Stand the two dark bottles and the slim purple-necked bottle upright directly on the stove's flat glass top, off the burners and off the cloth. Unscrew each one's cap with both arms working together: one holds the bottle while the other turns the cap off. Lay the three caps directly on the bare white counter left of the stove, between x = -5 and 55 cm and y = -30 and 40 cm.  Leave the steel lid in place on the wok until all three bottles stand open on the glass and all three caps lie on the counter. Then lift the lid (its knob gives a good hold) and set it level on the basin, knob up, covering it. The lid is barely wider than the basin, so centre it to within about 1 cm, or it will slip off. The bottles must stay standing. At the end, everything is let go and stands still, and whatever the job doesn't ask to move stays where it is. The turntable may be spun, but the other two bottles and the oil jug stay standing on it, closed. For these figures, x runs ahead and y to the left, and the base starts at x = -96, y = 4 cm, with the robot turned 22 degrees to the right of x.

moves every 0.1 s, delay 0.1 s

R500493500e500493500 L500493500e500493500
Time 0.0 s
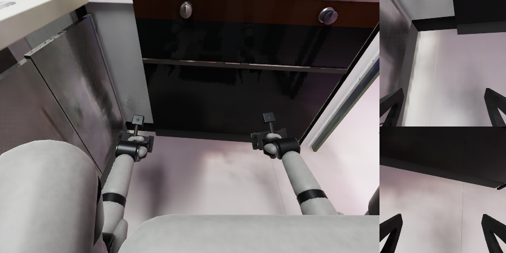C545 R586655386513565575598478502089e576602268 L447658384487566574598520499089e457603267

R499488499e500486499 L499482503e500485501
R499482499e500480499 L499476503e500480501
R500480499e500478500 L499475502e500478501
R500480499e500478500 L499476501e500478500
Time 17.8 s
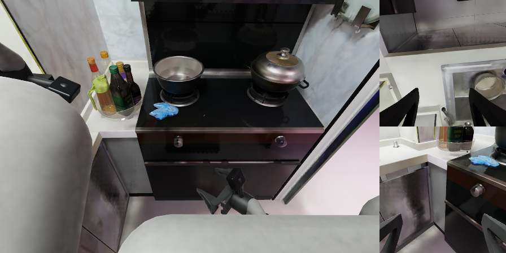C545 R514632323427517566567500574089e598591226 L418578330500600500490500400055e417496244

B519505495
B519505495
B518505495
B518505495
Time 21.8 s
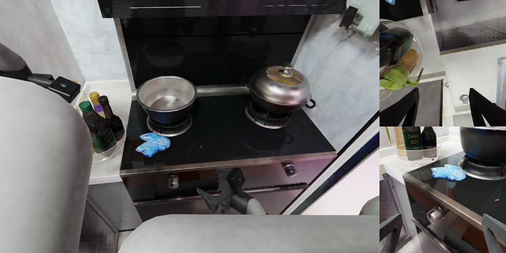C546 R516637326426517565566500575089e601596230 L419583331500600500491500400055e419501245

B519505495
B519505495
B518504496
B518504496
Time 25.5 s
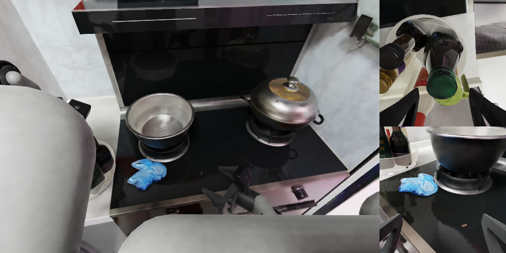C545 R520632327421517559560499580089e609588236 L421594329500600500503499400055e420502248

L499512500
L498507500500499501460
Re503496505 L498503500500499501460
Re503496505 L498501501500500501460
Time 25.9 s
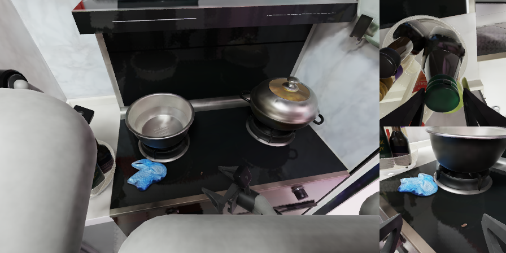C545 R520632327421517559560500580089e609588237 L421598329500600499503499400038e419503249

L499501500500500501467
L499502500500500500467
L499501500500500500467
L499496500
L500491500
L499481501
L499472501
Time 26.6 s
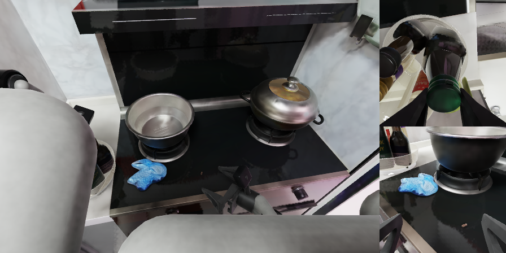C545 R520632327421517559560500580089e610587238 L421598329500600499503499400034e419503249

L499458503
Re504495508 L499451504
Re505494509 L499458505
L499469504e503494489
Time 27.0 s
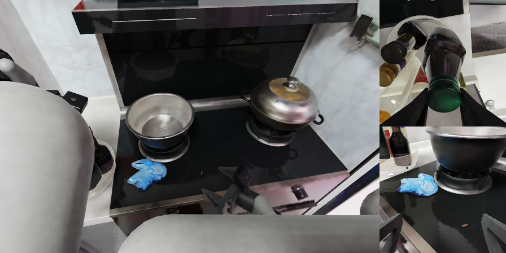C545 R520632326421517559560500580089e610587239 L421587328501600498503498400033e421499246

R500498501 L498480504e501498492
R499499499 L498485506
L497488507503500502490
L495488507503500502490
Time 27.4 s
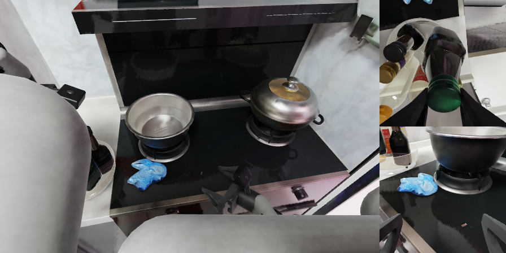C545 R521632327421517559560499580089e611586240 L423583327502600496503496400033e421499244

L495488507503500502490
L496488507503500502490
L497490505
L498495502
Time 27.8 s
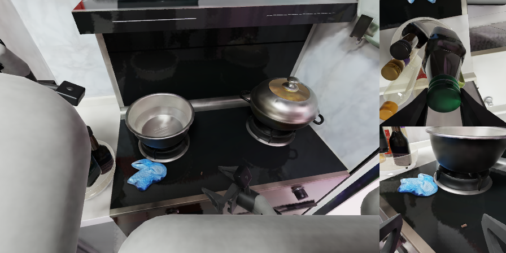C545 R520632327421517559560500580089e611586240 L422581328501600498502498400033e421499244

L498498501
L499498500
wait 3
L504499496500504500490
L509499493500508500490
L519499483500516500490
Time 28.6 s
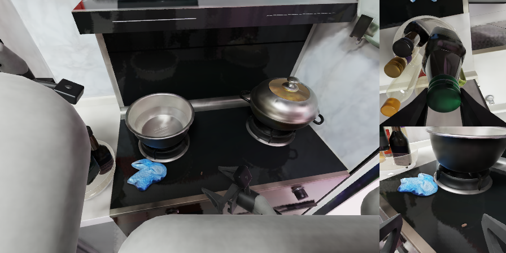C545 R520632327421517559560500580089e611586240 L422581328500600499500499400033e422498243

L528500477500523499490
L534500476500526499490
Re503495507 L534501479500527500490
Re504495508 L535502488500527500490
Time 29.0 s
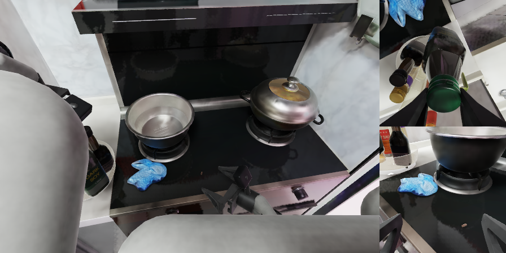C545 R520632326421517559560500580089e611586240 L433581320500600499469499405033e425494239

R501498502 L537505493499527499490
R501498502 L538507503500527499490e486518513
L541510507499528498490e481526521
L546510511499529498490
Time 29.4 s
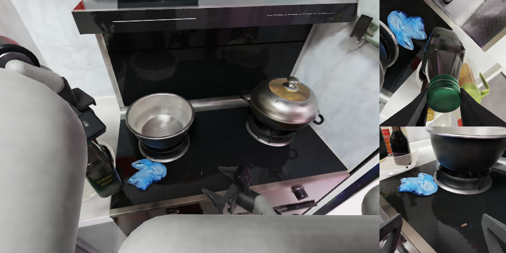C545 R520632327421517559560500580089e612585242 L446582320498600500436499423033e423497241

L543510516499529498490
L542512517499529499490
Re503495507 L544515514497529498490
Re503495508 L546515512497529497490
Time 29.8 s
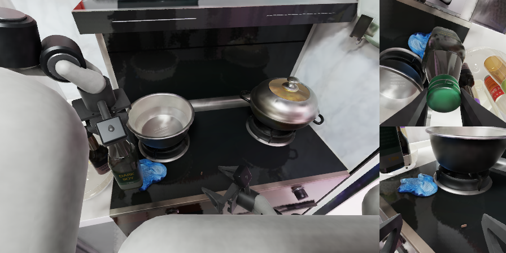C545 R520632327421517559560500580089e612585242 L461585327498600500411498454033e416512255

L545513514498529497490
R500498501 L545512513499529498490e511539546
L546511512499528498490e519529545
L548506512500529498490
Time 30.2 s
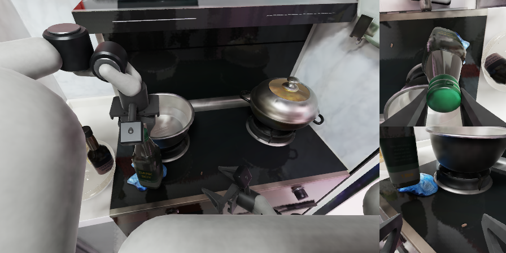C545 R520632327421517559560500580089e612584244 L475592333498600498401498490033e417530273

L552502514501530497490
R495500503 L552508509500530498490
R491501506 L550511505499530499490e539507541
R480504515e484516509 L541512504499524498490e533500531
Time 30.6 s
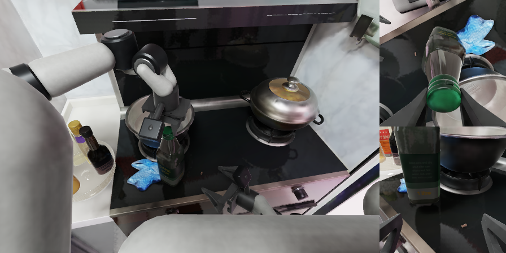C545 R520632327421517559560500580089e612584244 L489594338498600499403499524033e426540288

R470506522e475524512 L532511505500517498490
R465504528 L519513502501509498490
R463502530 L510517495499504499490
R468502522 L505514493498502498490e502496501
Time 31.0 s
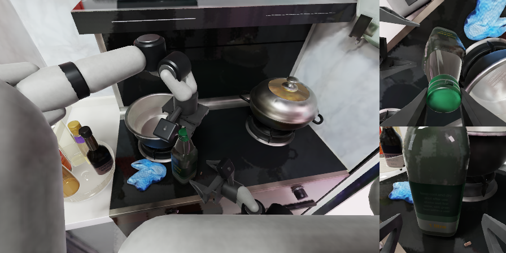C545 R510635336422517560561500579089e603593248 L500601342498600501411498546033e436542298

R476502517 L505509494498502498490e502488501
R483501512 L503505495
R487502509 L501505495
R491500504500499500460 L501505494
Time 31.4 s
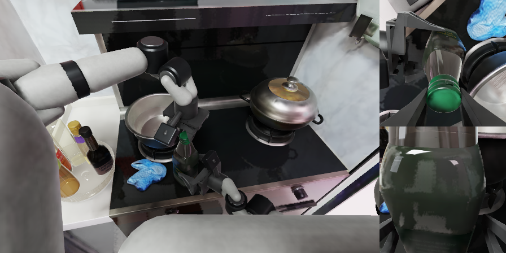C545 R501636342422517560561500579089e594599252 L501603341499600501412499547033e436540298

R495500501500499500460 L501505494e501494500
R498500500500499499460 L501505494e501494500
R499500500500499499460 L502504494
R499500501500500499460 L502504494
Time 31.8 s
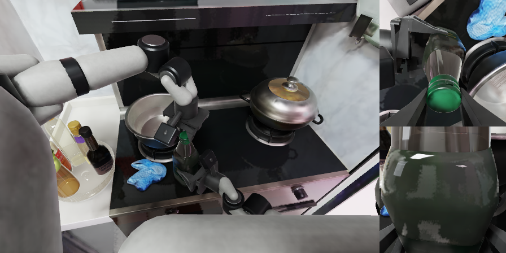C545 R500636342421516559560501580070e593600252 L501603342499600501412499547033e436539298

R499500501500500499460 L501503496
L501503496
L501503496
L501503496
L501503496
L501503496
L501503496
L501503496
L501503496
L501503496
L501503496
L501503496
L501503496
L501503496
L501503496499496500490
L501503496499492500490
L501503496499486500490
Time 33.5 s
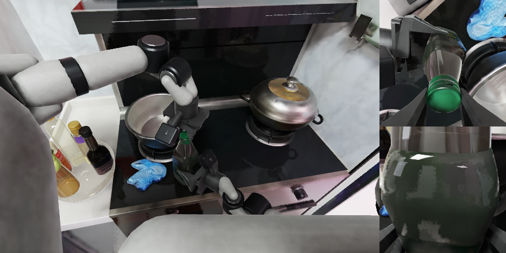C545 R500636342421517559560500580070e593600252 L501603342499600501410499544033e436538297

L499503496499482500490e493486492
L499503496499480500490e493483492
L499502496499480500490
L500503496499480500490
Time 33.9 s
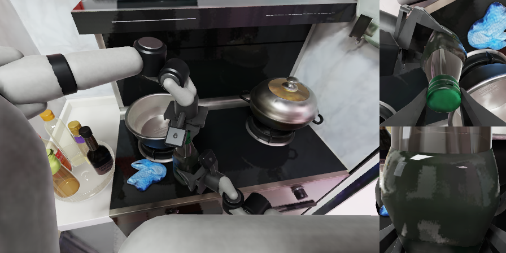C545 R500636342421517560560500580070e593600252 L501603342499600501402498519033e433534295

L500503496498481500490
L499502495498481500490
L500502495499480500490
L500502495499480500490e496490493
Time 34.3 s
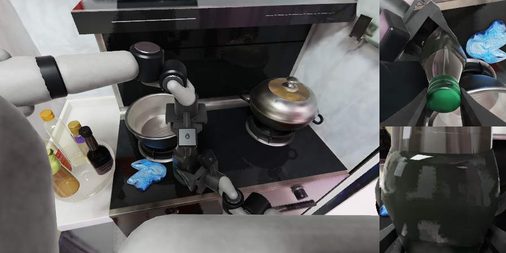C545 R500636342421517560560500580070e593600252 L501603342498600501400499490033e431532292

L500502495499481499490e498489494
L501502495499481499490
L502502495499481499490
L501502495499481499490
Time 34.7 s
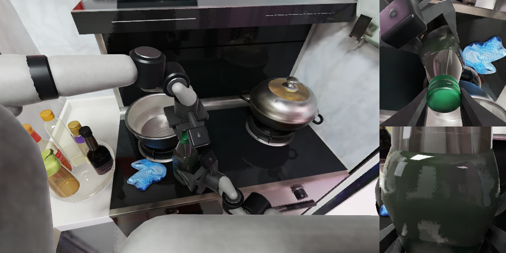C545 R500636342421517560560500580070e593600252 L500603342498600501407499462033e430529290

L501502495498481499490
L501501495498480499490
L501501495499480500490
L501500495499481500490
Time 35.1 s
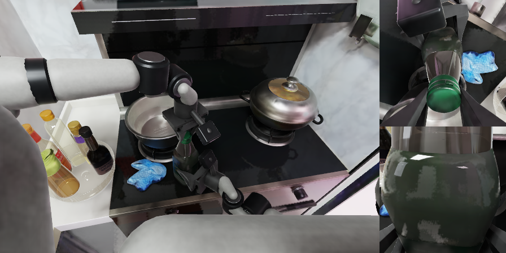C545 R500636342421517560560500580070e593600252 L500603342499600501422499437033e429529289

L502500495499481500490
L503499495499481499490
L503499495499481499490e505496504
L503499495499481499490e506496505
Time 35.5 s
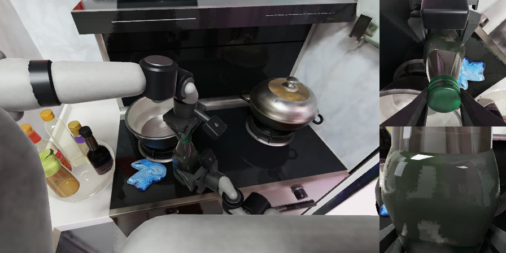C545 R499636342421517560560500580070e593600252 L500602342499600501444500417033e430529290

L503500495499482500490
L503500495498482500490
L503500496498481499490
L503500496499481499490
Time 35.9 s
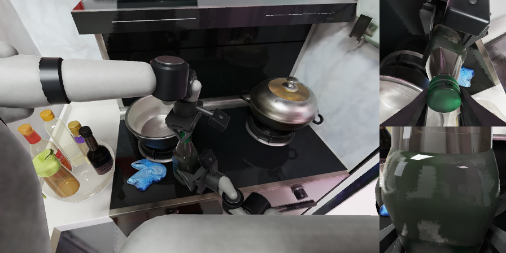C545 R499636342421517560560500580070e593600252 L500601342498600501469500405033e433529292

L503501496499481499490
L504501496499481499490
L504501496499481499490
L504497496499489499490
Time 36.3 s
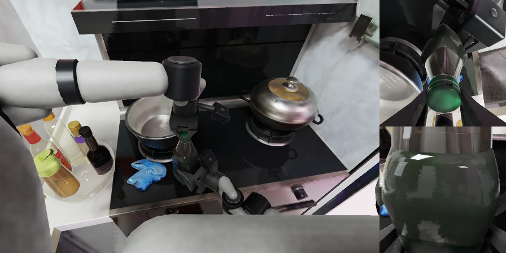C545 R499636342421517560560500580070e593600252 L500601342498600501497501400033e435531295

L504493496498497499490
L504490497
L504489497
L504491496
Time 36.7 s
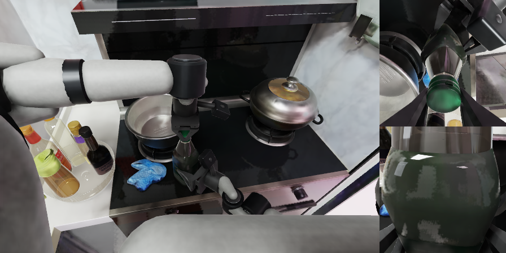C545 R499636342421517560560500580070e593600252 L500600342498600501504501400033e436532296

L503494496
L503496496
L503496496
L504496496
L504496497
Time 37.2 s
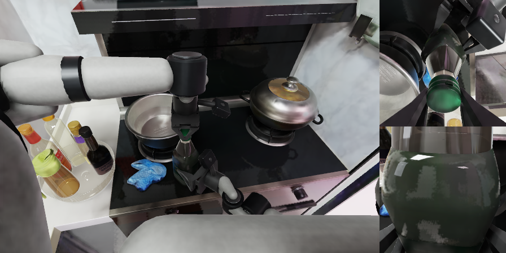C545 R499636342421517560560500580070e593600252 L500599341498600501504501400033e436531296

L503497497
L503499497
L502499498
hold
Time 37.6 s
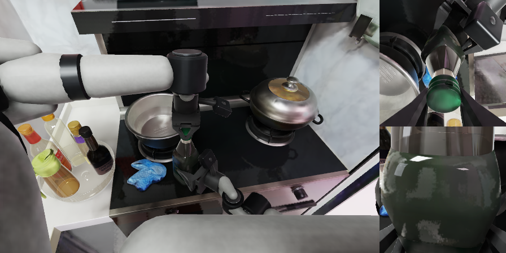C545 R499636342421517560560500580070e593600252 L501598341499600500504500400033e436531296

hold
L501494499
L500489500
L493481495
L483476495502498500490
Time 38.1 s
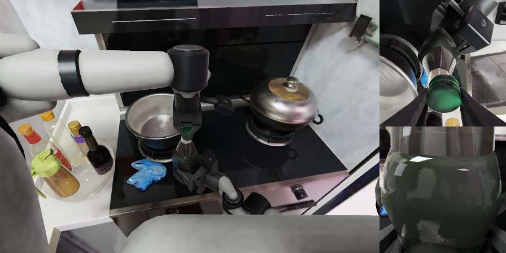C545 R499636342421517560560500580070e593600252 L502597340500600498503498400033e437530296

R500500499500500500522 L461487490503494501490
R501500499500500500522 L445501483504492502490
R501499500500500500520 L436514474502491502490e462484446
R500497500 L435517473501491501490e468478440
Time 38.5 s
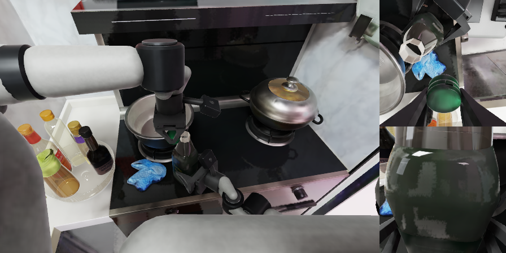C545 R500637342421517560560500580088e593600252 L490593330501600498506498400033e427524284

R500497499 L435516476502491502490
R501498499 L435516477503492502490
R505497496 L436521474502495502490
R509497493 L435522474502497502490
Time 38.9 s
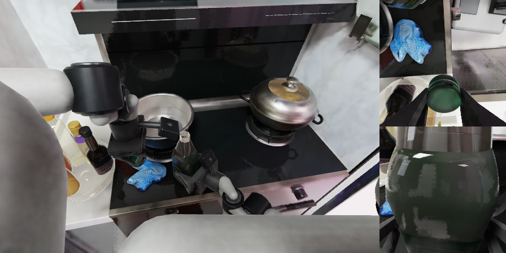C545 R500636342421517559560499580089e593600252 L471598319501600498513498401033e418517263

R519496485 L434523477503498503490
R528494480 L432524478503498503490
R533494476 L431526476502498504490
R533495474 L432526476502499504490
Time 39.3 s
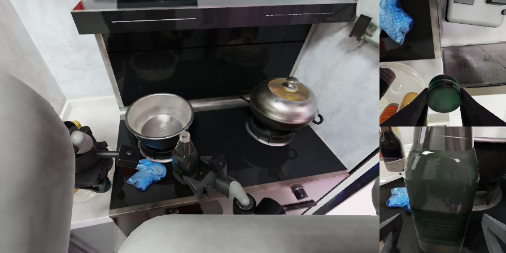C545 R508634337421517559560499580089e601595249 L448609305503600498513497401033e420507242

R536497478 L433526475501499504490
R538499482499502500500 L433526474501499504490e505498487
R541502490500504500496 L434526473502500503490e502501493
R540503494500505500500 L435522479503501504490
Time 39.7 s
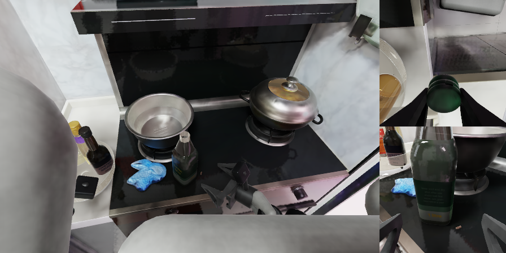C545 R522633330422517561561500579089e612585246 L426621292503600496515496401033e422504236

R541505499500506500494 L437522483504502504490
R542507500499506500500 L437528471500501503490
R541507501499506500500 L445537472
R540505501500506499500 L453543477500502502490
